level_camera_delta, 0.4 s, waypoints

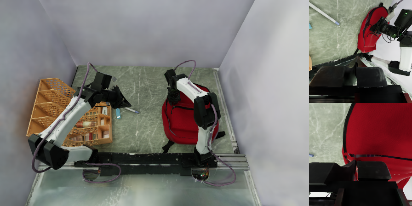R 143 883 530, 2 99 17, 100 -2 -3, 5. L -115 718 425, 58 73 36, 70 -68 23, 0. Camera 960, 3 85 52, 100 -3 0

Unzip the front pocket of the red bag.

R470496470501455502495 L500500500
